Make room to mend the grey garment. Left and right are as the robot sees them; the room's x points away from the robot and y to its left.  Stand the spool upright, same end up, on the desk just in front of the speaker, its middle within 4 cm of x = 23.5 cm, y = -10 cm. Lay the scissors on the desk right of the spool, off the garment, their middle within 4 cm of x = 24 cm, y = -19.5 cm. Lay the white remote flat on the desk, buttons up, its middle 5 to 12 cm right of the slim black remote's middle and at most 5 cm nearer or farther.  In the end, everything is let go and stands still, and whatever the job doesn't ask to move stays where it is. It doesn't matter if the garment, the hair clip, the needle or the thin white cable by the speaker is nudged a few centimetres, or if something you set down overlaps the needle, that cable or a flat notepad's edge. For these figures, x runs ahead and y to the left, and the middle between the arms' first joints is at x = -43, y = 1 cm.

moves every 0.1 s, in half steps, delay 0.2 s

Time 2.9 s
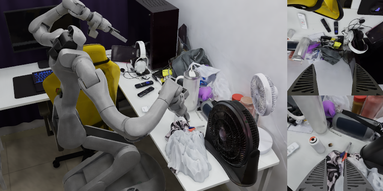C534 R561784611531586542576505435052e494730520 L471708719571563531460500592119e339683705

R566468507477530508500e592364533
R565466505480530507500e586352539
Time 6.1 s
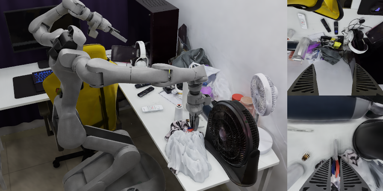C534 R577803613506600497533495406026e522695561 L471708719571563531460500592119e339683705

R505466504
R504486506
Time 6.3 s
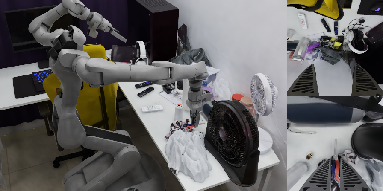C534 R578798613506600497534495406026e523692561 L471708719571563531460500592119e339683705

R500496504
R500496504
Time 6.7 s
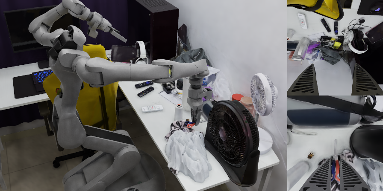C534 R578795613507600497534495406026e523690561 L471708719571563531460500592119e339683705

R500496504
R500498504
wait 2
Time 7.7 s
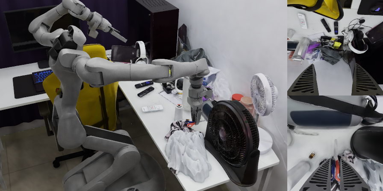C534 R579795615507600498537496407026e523690562 L471708719571563531460500592119e339683705

R504508512496450500490
R503508514497448501490
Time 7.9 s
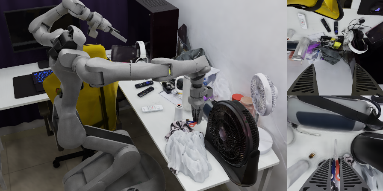C534 R581794615509600498548494413026e523690566 L471708719571563531460500592119e339683705

R504508517497446501490
R507504514497444501490e501468513
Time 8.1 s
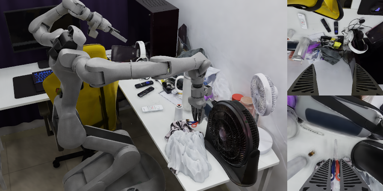C534 R583795616510600499563493422026e522690570 L471708719571563531460500592119e339683705

R512500518498444499490e502464505
R520492525499444497490
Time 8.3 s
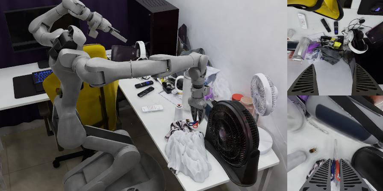C534 R583796617509600499576493436026e522689572 L471708719571563531460500592119e339683705

R517496522499446497490
R517500518499446497490
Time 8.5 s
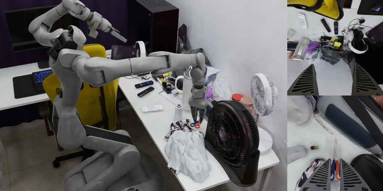C534 R584796619509600500587492452026e522686572 L471708719571563531460500592119e339683705

R517502516499446497490
R516502515496446498490
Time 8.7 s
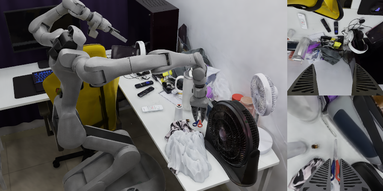C534 R586796621509600502595491469026e523683571 L471708719571563531460500592119e339683705

R514502514496446498490
R514502514498448499490
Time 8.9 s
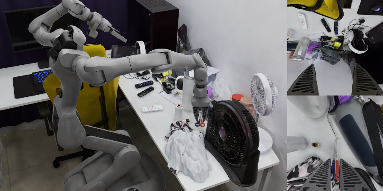C534 R588797622510599503599491487026e523682570 L471708719571563531460500592119e339683705

R517516511498460499490
R519534508498468499490
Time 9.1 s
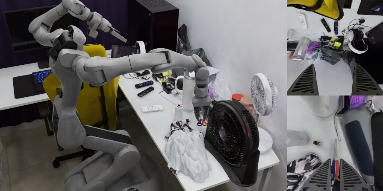C534 R589797624510599504599490506026e523682570 L471708719571563531460500592119e339683705

R510554502498482499490
R503560497497492501490
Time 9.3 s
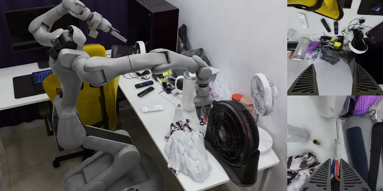C534 R591797626510599505598489519026e523683571 L471708719571563531460500592119e339683705

R500550494e488558513
R496540494
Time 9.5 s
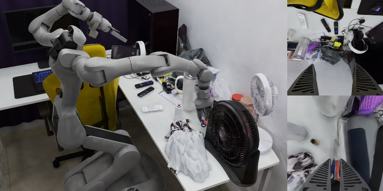C534 R593802627510599506597489524026e522688572 L471708719571563531460500592119e339683705

R492528493499500502516
R495516491499500502516
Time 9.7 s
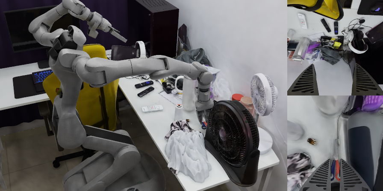C534 R593805627510599505596489525026e521693574 L471708719571563531460500592119e339683705

R497508497499498502515
R495508496
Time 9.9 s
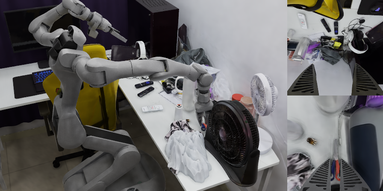C534 R593807626510599505596489524032e521695574 L471708719571563531460500592119e339683705

R494506498
R495506496
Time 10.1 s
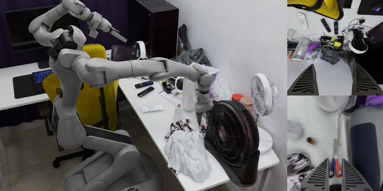C534 R593807626510599505596489524040e520695574 L471708719571563531460500592119e339683705

R500504496
R499504497
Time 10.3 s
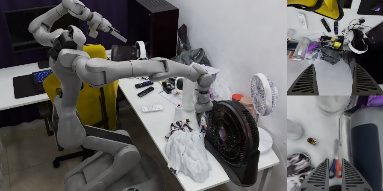C534 R593808626509599505596490525040e520695574 L471708719571563531460500592119e339683705

hold
hold
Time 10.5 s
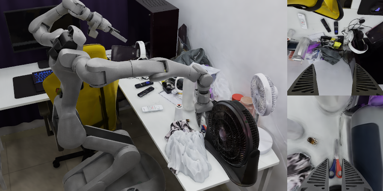C534 R592808626509599505596490525040e520695574 L471708719571563531460500592119e339683705

hold
R496480498
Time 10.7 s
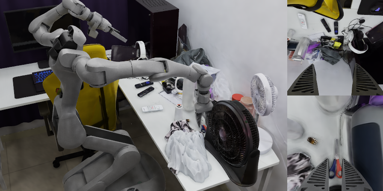C534 R592808626509599505596490525040e520695574 L471708719571563531460500592119e339683705

R491460496
R486424492509514499508
R479402489517524500508
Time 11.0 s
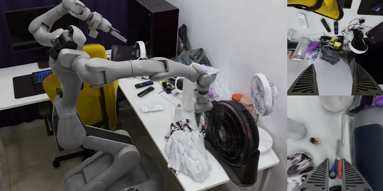C534 R591807626508600504596491526040e521693572 L471708719571563531460500592119e339683705

R469392485529538503518
R464396488536546506515
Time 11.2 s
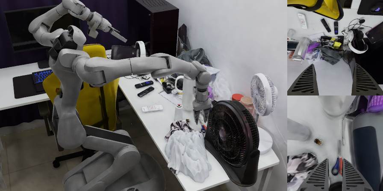C534 R588801625508599508597490521045e523685567 L471708719571563531460500592119e339683705

R452404485540550508524e479468345
R443410492543552507517e462496340
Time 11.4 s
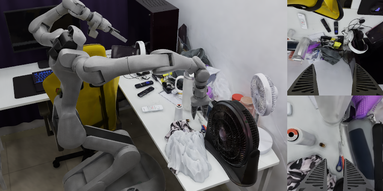C534 R584791625508598518599491506056e524676555 L471708719571563531460500592119e339683705

R415444498541546506514
R395468513539538501507
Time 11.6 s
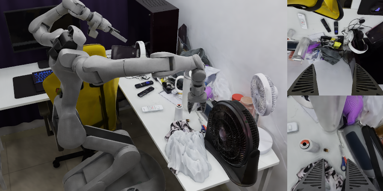C534 R579782626510595531599493488071e521673541 L471708719571563531460500592119e339683705

R399490526529524499500
R411504533522514498500
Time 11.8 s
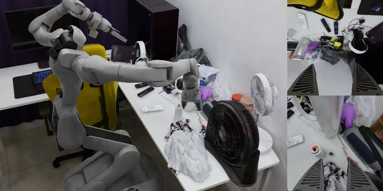C534 R570777627515590541596497472078e517675527 L471708719571563531460500592119e339683705

R437510528513506499500
R454512518508504501500
